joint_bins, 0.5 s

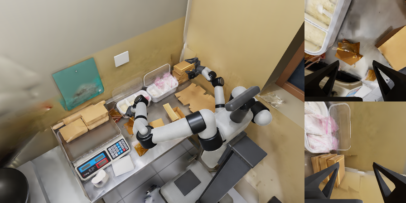R joints 13 -7 28 -134 -61 -38 -57, 535 -238 265, 94 27 -22, 23 -1 97, 89. L joints -53 52 -59 -98 18 56 -48, 468 234 104, 7 -12 -99, -87 -49 0, 89. Camera -211 623 1251, 50 -38 -78, -60 -80 1

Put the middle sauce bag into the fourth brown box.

128 128 128 128 128 128 128 254 129 118 136 143 130 140 130 254
